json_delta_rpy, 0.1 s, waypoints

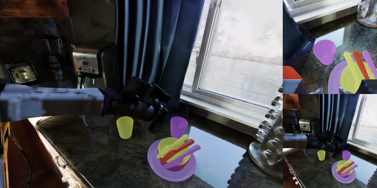R 496 -170 115, 76 -32 -57, -43 -90 -6, 33. Camera 131 -381 490, 68 56 -47, 64 -77 2

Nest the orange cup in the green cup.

{"arm": {"position": {"x": 10.7, "y": 37.7, "z": 9.9}, "rotation": {"roll": -0.8, "pitch": -0.6, "yaw": -1.6}, "grip": 0.53}}
